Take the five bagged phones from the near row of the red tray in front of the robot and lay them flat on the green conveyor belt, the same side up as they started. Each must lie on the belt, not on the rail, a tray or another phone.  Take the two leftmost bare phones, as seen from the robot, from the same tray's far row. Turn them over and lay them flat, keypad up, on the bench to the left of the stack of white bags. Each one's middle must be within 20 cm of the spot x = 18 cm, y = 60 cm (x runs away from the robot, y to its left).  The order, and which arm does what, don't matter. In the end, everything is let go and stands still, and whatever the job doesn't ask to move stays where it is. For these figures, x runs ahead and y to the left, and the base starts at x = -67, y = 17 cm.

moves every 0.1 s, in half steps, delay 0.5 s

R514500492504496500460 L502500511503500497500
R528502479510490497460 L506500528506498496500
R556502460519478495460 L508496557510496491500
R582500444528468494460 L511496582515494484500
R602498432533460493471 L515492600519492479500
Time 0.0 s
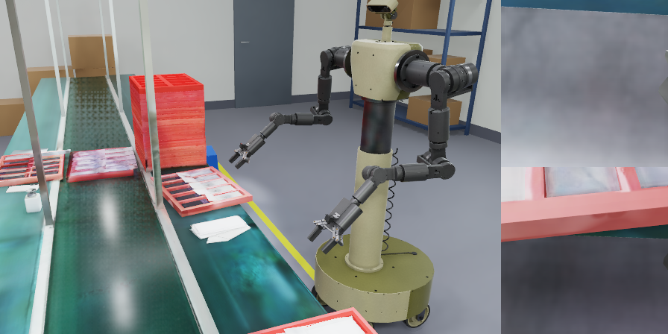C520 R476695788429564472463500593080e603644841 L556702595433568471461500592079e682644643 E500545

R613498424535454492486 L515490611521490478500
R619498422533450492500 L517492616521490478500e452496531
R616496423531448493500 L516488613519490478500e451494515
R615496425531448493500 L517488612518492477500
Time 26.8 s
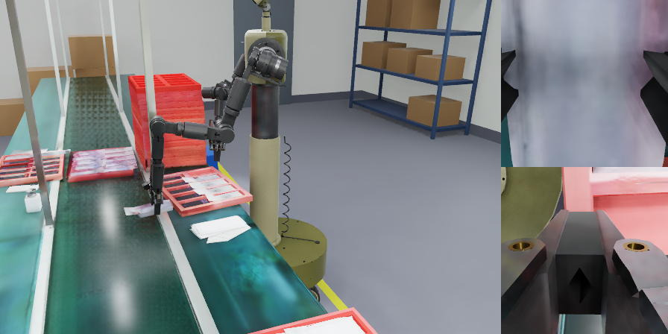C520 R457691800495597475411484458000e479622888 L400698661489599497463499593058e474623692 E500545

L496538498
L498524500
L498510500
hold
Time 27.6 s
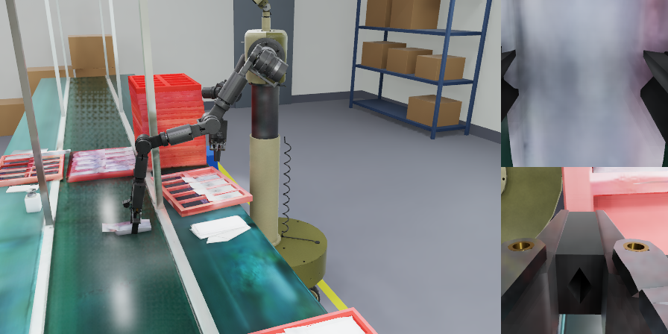C520 R457691800495597475411484458000e479622888 L382713651482598494468499595059e462612683 E500545

L500500500500500500515
L500500500500500500506
hold
hold
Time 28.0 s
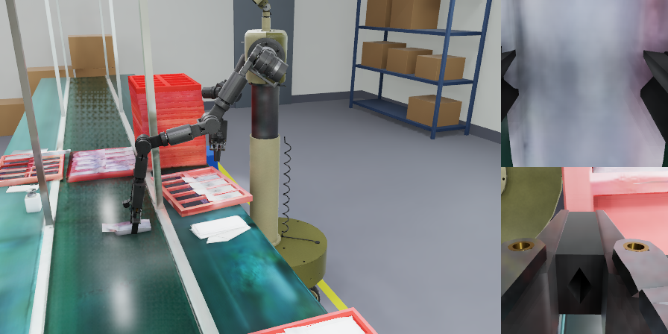C520 R457691800495597475411484458000e479622888 L382713651482598494468499595059e462612683 E500545

hold
L500486500
L500472500
L518446509502496494500
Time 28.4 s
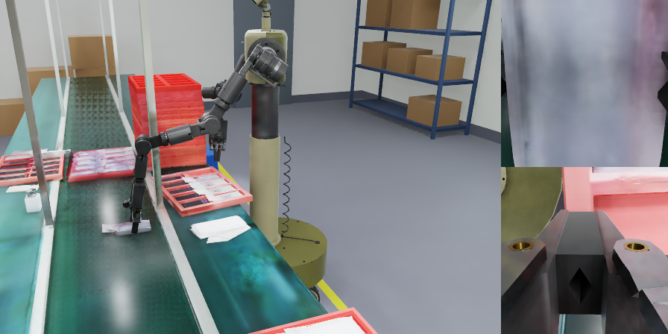C520 R457691800495597475411484458000e479622888 L382713651481598494468499595074e462612683 E500545

L535422517506494488500
L573442538508494486500
L606466557508492486500
L620482562508492484500
L624486564507492482500
L618484564507490484500
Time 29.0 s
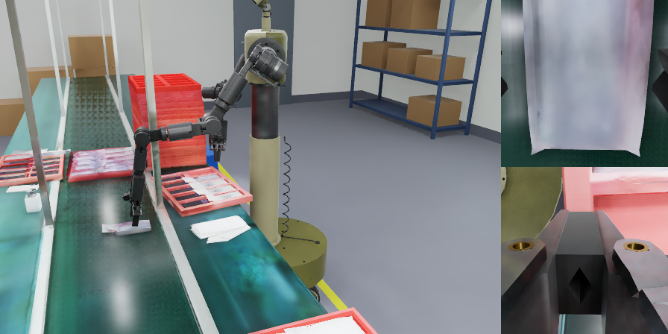C520 R457691800495597475411484458000e479622888 L384703652485599495466499594074e464614684 E500545

L620486564507490484500
L620484564505492484500
L622484564506494486500
L618484564504494488500e569528544
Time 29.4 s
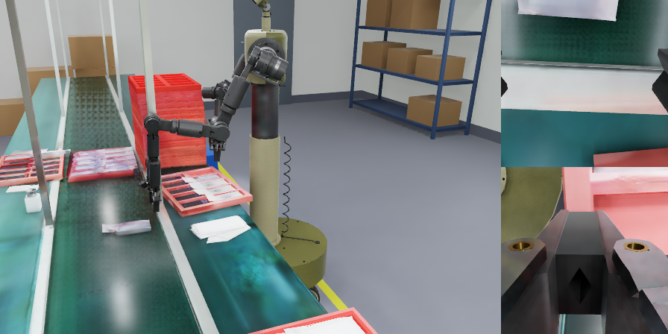C520 R457691800495597475411484458000e479622888 L405695664496600500461498592074e472622692 E500545

L616486568504496490500e577526546
L583490593
L548494619
L516498628
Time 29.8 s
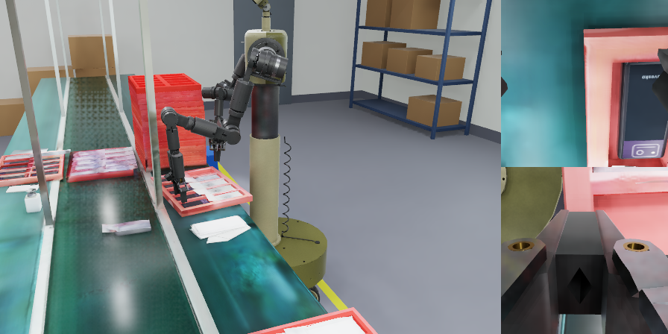C520 R457691800495597475411484458000e479622888 L431691677507600505454499589074e483629704 E500545

L492502632e524492561
L484502635
L486502632
L484500633e496504498
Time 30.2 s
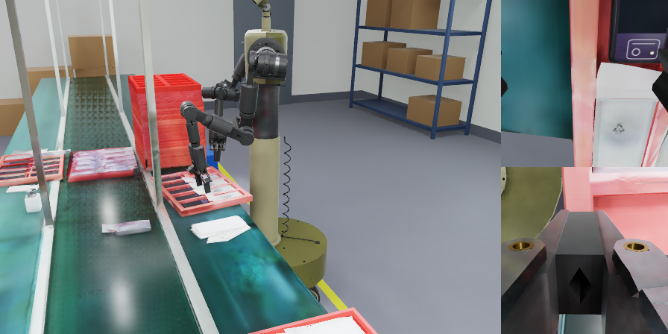C520 R457691800495597475411484458000e479622888 L452688695512599507452500588074e497633716 E500545

L484502633e484502496
R502500496 L484502631
R506500492 L482500631
R515502482498498498500 L482500629e446486502
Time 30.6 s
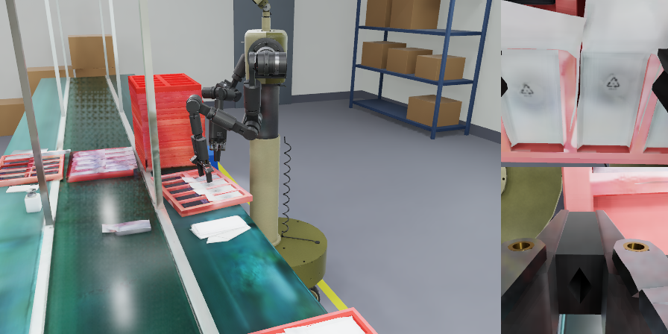C520 R457691800495597475411484458000e479622888 L450687724512599507451500587074e501631729 E500545

R521502473496498498500 L482500627e432480500
R521500473 L485504602
R519500475496500498500 L488510582
R513502482 L492516550e460486493
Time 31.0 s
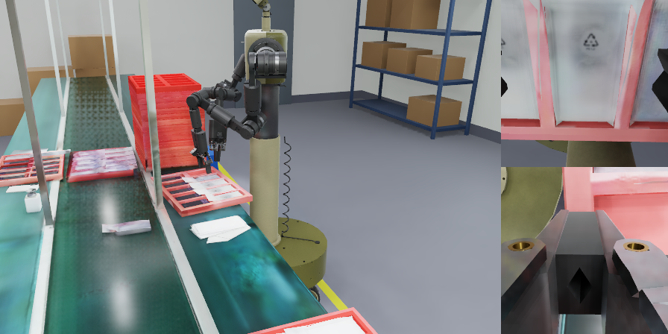C520 R457691800495597475411484458000e479622888 L446688752513599507451500587074e497630731 E500545

R510502490 L495520522e471496483
R506500496 L498514506
hold
hold
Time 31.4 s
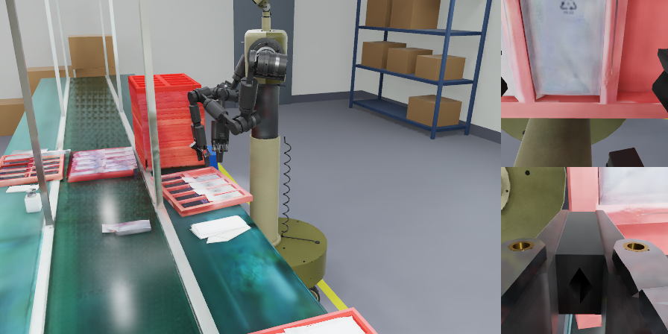C520 R461691795496596473411484457000e480622885 L443689777512599507452500588074e485626732 E500545

hold
B499504500
B497509500
B496513499
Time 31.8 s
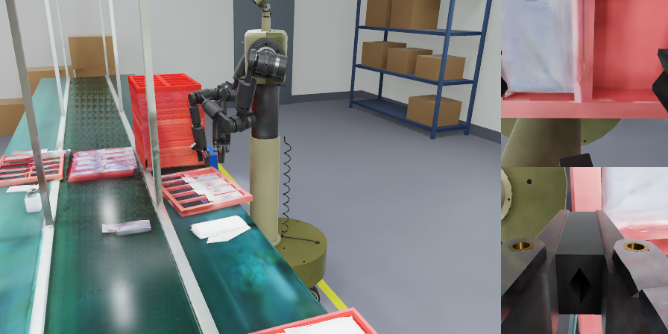C520 R462691793497596472411484457000e482622884 L443692783513599507452500588074e480625731 E500545

B495516499
B495517499
B495517499
B495517500
B495517500
B495517499
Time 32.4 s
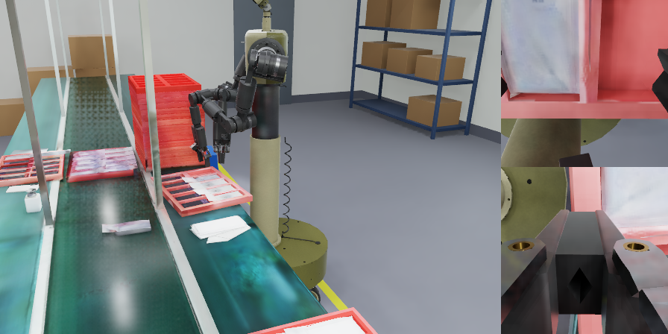C520 R463691791497596472411484457000e482622883 L443692781513599507452500588074e481625729 E500545

B496512499
B498508500
hold
hold
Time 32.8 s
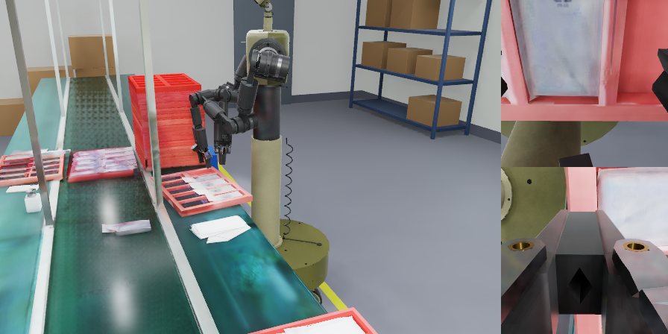C520 R465691787497596472411484457000e484622878 L445692777513599507452500588074e482625725 E500545

hold
hold
R496504498 L498508498
R494508494 L498516498
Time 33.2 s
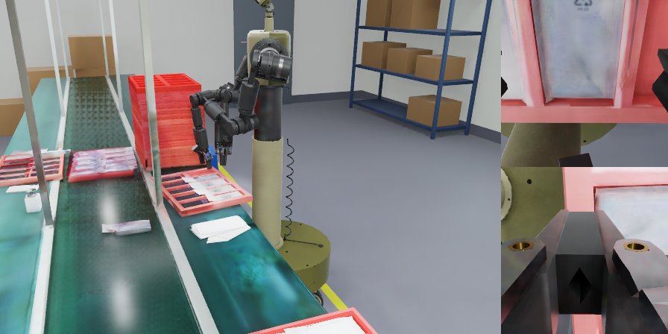C520 R466691784497596472411484458000e485622875 L446692774513599507453500588074e483625722 E500545

R488514490 L496532498
R484520489 L496546496498500500500e477502463
R480524487 L498546496e471500459
R477526485 L498544494
R482524487 L498530498
R486520488 L500518500
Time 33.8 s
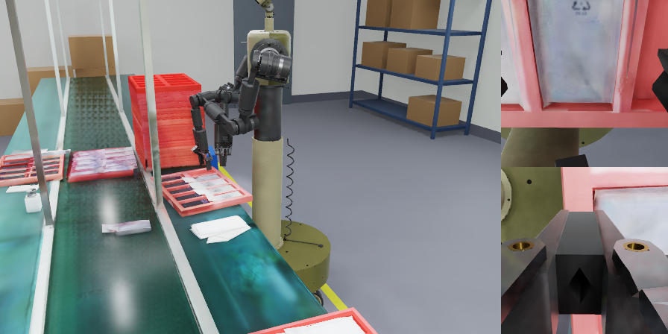C520 R465692783497596472411485458000e485622874 L445694774512599508452499588074e483625721 E500545

R490514494 L500510500e487500484
R494508496 Le483498483
R498504498
hold
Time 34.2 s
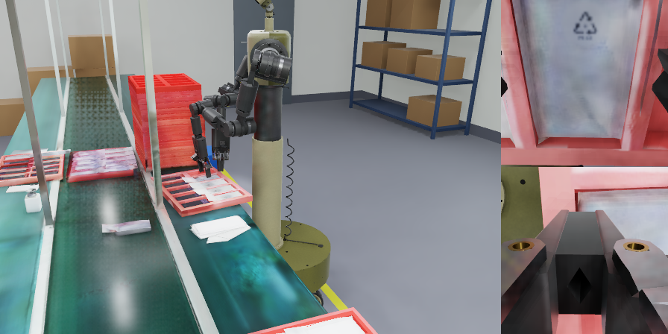C520 R462698780498596472411485457000e485622871 L444703773512599506452500588074e480625715 E500545

hold
hold
R496508498 L500500498
R492516496 L502500496
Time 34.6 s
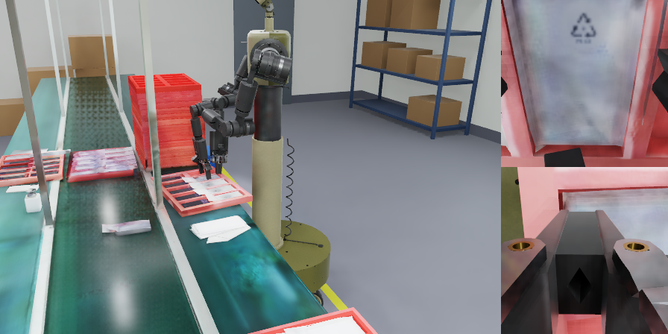C520 R460700779498596472411485458000e485621870 L445705773513599507452500588074e478624714 E500545

R500514500 L502502496
R510512506 L502502496
R512510508 L502504498
R512508508 L502508498
R512506508 L500508500e494500490
R514506508 L500510500e494500490
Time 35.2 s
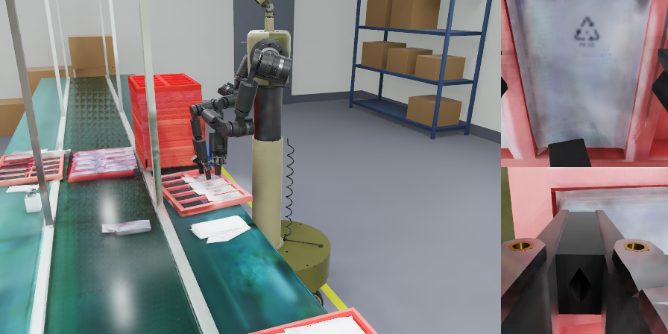C520 R459702779497596472411485458000e485621869 L444705772512599506452500588074e478625713 E500545

R504504500 L500510500
R492504496 L500508500
R488504494 L500504500
R490502494
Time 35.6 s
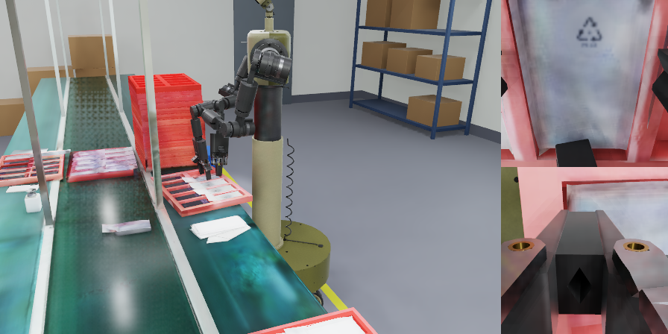C520 R460703780497596472411485458000e486622871 L445705772513599507452500588074e478625713 E500545

R492500494
R492502494
R494500494
R492500496
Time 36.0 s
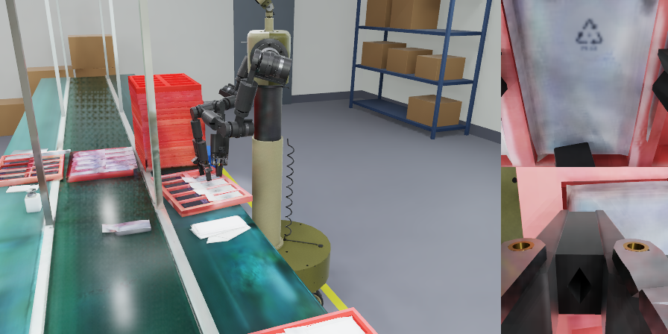C520 R460704780497596472411484458000e486622871 L445707772513599507453500588074e477624712 E500545

R492500496e488492498
R492500496e486492498
R492498496
R492498496
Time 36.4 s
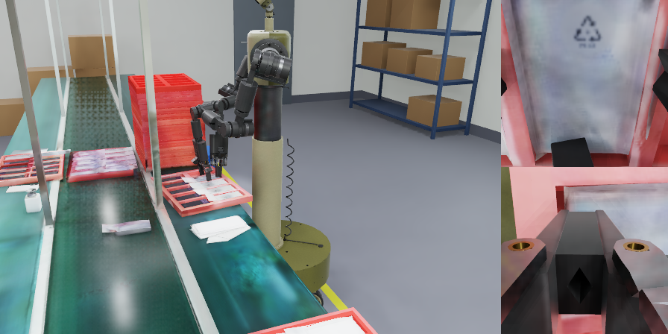C520 R460704779498596472411485458000e485622869 L445707772513599507453500588075e477624712 E500545

R492498496
R494496498
R494494498
R494494498
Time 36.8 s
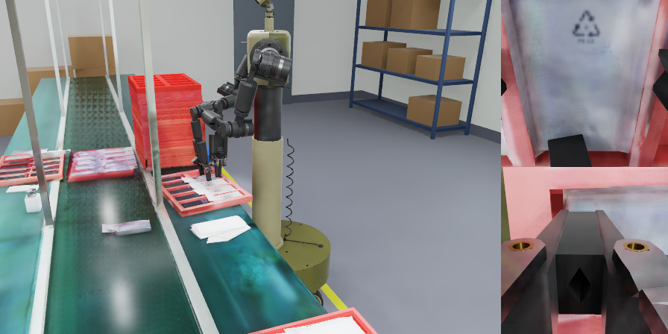C520 R459704778498596472411486458000e484620869 L445707772513599506453500588075e477624712 E500545

R494492500
R494490500
R494490498
R494488498
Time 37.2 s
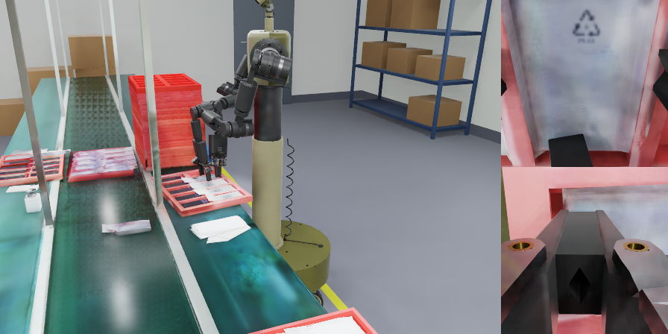C520 R459704778499596473410487457000e483620868 L445707772513599507453500588075e477624712 E500545

R494488498
R494488498
R494488498
R492488498
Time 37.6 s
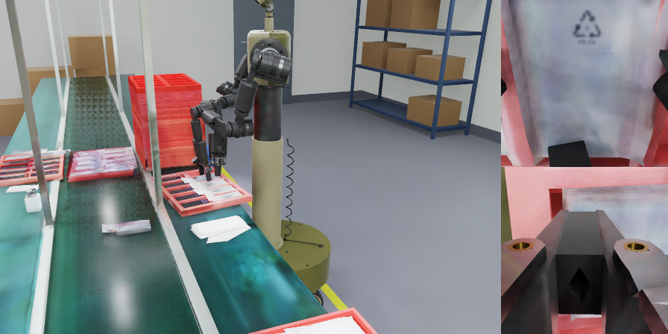C520 R459703778499596473410487457000e483620868 L445707772513599507453500588075e477624712 E500545

R492490498
R494490498
R492488496e486492502
R492488496e484490501
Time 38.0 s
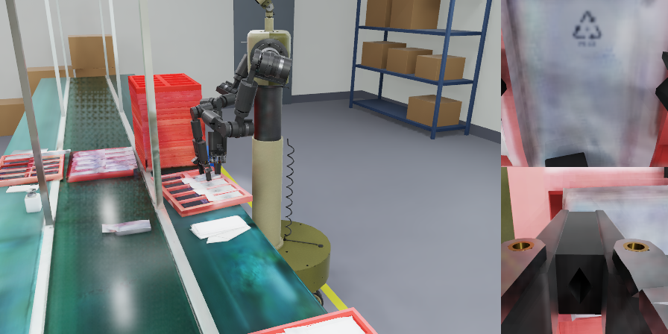C520 R459700778499596473410487458000e482619868 L445707772513599507453500588075e477624712 E500545

R492488498
R492488498
R492488496 L500496500500500502493
R492490496 L500490500500500502493
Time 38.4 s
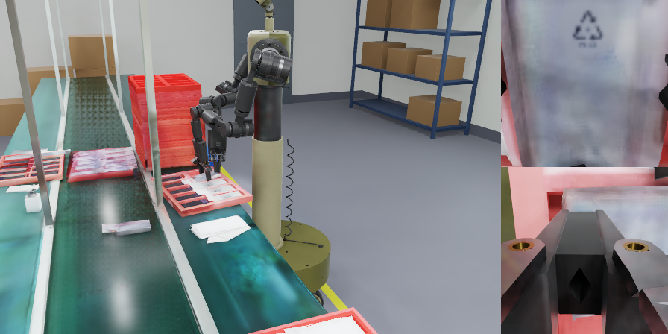C520 R458698778499596473410487458000e481619868 L445707772512599507453500588075e477624712 E500545

R494494498 L500490500500500500489
R496498500 L500490500500498500494
L500492500500500500493
L500494498
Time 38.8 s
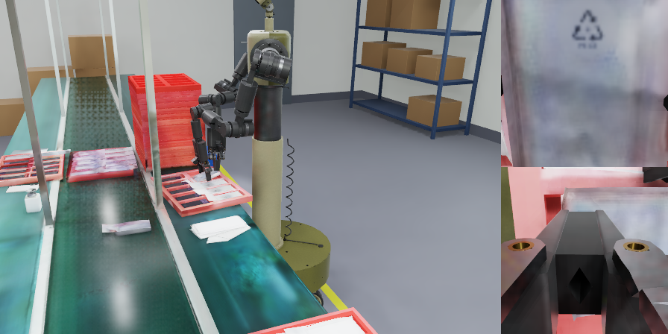C520 R457695778499596473410487458000e479617868 L445706772512599507452500588074e477625712 E500545

L502496498500500500492
L500496500500500500495
L500496500500500500491
L502498500500500498491
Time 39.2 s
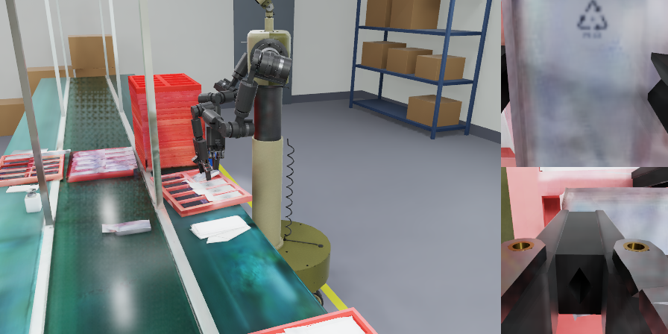C520 R457694777498596473410486458000e479617868 L445705772512599506452500588063e477625712 E500545

L502500498500500498491
Re492496502
Re492496502
hold
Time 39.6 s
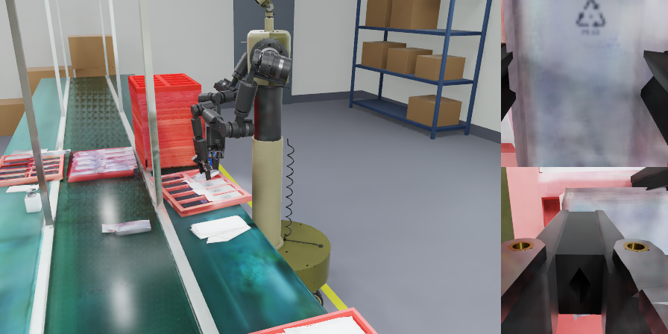C520 R457694777498596472411486458000e479616868 L445704772512599506452500588059e477625712 E500545

hold
hold
R514498510
R531494517
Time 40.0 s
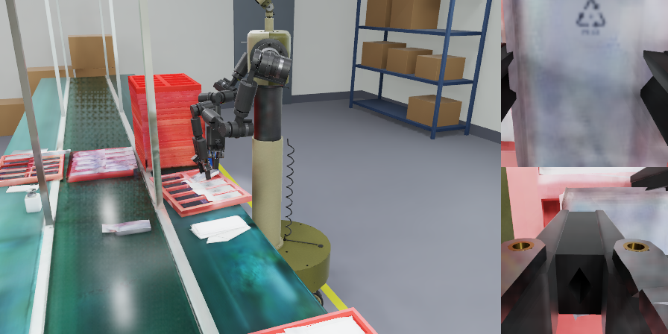C520 R456693777498596472411486458000e478616869 L445704771512599506452501588059e477625712 E500545

R541494523 L500498502
R545492524 L500494502
R535494519 L502484502
R522500513 L504476502
R510500508 L502472500
R504502502 L500470496
